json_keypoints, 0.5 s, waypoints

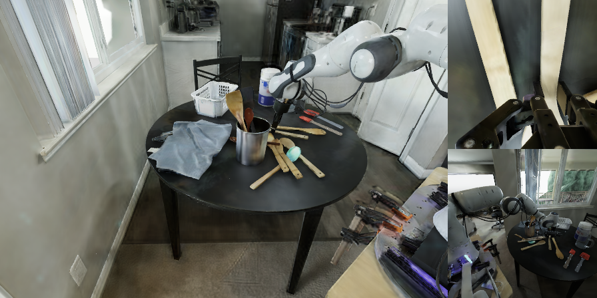R 756 -207 19, 15 8 -99, -52 85 -1, 21. Camera 74 645 616, 65 -51 -56, -61 -79 1
{"arm": {"points": [738.0, -217.0, 137.3, 766.5, -225.0, 19.2, 744.8, -189.8, 18.8]}}

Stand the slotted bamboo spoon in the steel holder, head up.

{"arm": {"points": [652.7, -238.8, 288.2, 724.8, -192.6, 203.5, 713.2, -176.2, 205.0]}}
